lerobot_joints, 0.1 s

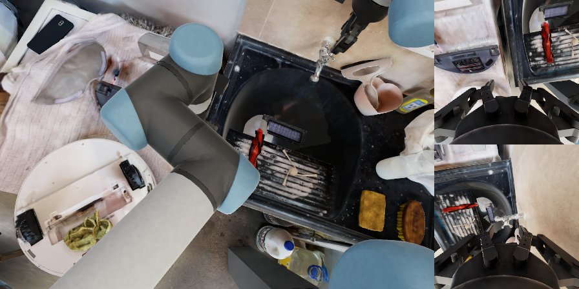R joints -194 -65 68 -97 -94 -74, 700 -355 426, 6 -8 -99, 86 -50 9, 60. L joints -223 -74 92 -100 -93 -13, 491 16 329, -13 5 -99, -49 -87 2, 60. Camera 311 17 935, 23 -12 -97, -3 -99 12
{"right_j1.pos": -193.7, "right_j2.pos": -64.8, "right_j3.pos": 67.6, "right_j4.pos": -97.3, "right_j5.pos": -93.9, "right_j6.pos": -73.6, "right_grip.pos": 70, "left_j1.pos": -223.1, "left_j2.pos": -74.1, "left_j3.pos": 91.9, "left_j4.pos": -100.4, "left_j5.pos": -92.8, "left_j6.pos": -13.0, "left_grip.pos": 71}

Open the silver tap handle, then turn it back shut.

{"right_j1.pos": -193.6, "right_j2.pos": -64.6, "right_j3.pos": 67.7, "right_j4.pos": -97.4, "right_j5.pos": -93.9, "right_j6.pos": -73.6, "right_grip.pos": 71, "left_j1.pos": -223.1, "left_j2.pos": -74.1, "left_j3.pos": 91.9, "left_j4.pos": -100.4, "left_j5.pos": -92.8, "left_j6.pos": -13.0, "left_grip.pos": 71}
